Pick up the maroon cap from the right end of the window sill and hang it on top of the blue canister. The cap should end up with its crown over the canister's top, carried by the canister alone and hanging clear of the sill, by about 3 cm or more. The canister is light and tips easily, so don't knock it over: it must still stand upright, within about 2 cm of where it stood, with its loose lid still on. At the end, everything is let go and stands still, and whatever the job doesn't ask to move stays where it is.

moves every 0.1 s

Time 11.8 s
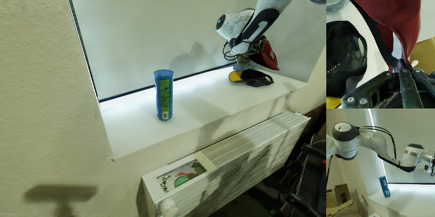C531 R641552488584546528553422467002e600477360

R498502500
R498502500
R498501501
hold
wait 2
R492493495502495497499
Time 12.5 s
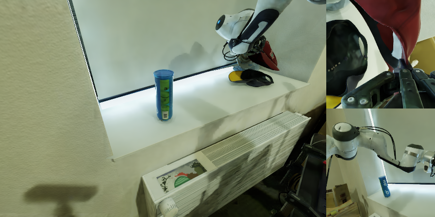C531 R640552488584546528553422468001e599476359

R484486488504490495499
R472477477506483492499
R464472466508478491499
R459469456509475491499
R457471448508474492499
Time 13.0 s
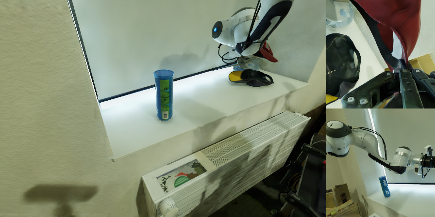C531 R628542483581527551546415472001e593466347

R456475442507473492499
R456479439506473493499
R454482438506473493499
R454483437505473493499
R454483437506475492499
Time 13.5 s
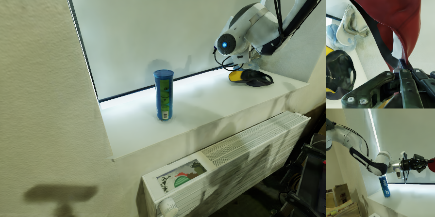C531 R607531466560507580539410479001e591451326

R454483437506476492499
R453484438506477493499
R453485439505477493499
R454487440505478493499
R455489441504479493499
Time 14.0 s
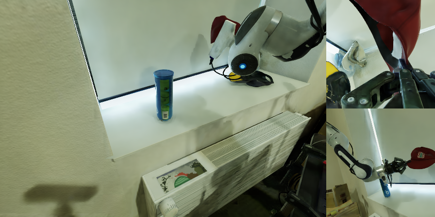C531 R585525445532491594530407481001e599441312

R455491441504480493499
R454492442504480493499
R452494442504482493499
R451495443503483493499
R451496444503484492499
